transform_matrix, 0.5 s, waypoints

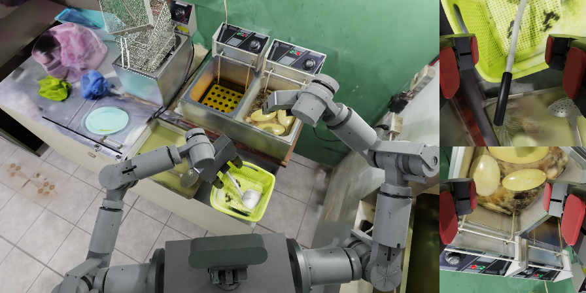R 599 -274 377, 48 -2 -88, 4 100 0, 106. L 418 -43 145, 8 -25 -97, -59 77 -25, 106. Camera -14 12 1239, 47 -2 -88, -7 -100 -2
right matrix: -0.876 0.040 0.481 0.599 0.037 0.999 -0.016 -0.274 -0.482 0.004 -0.876 0.377; gripper: 0.106
left matrix: -0.805 -0.588 0.082 0.418 -0.588 0.770 -0.249 -0.043 0.083 -0.248 -0.965 0.145; gripper: 0.106

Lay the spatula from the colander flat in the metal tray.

right matrix: -0.836 0.137 0.531 0.613 0.116 0.991 -0.073 -0.280 -0.536 0.000 -0.844 0.358
left matrix: -0.811 -0.579 0.079 0.419 -0.579 0.777 -0.249 -0.048 0.083 -0.247 -0.965 0.127; gripper: 0.093
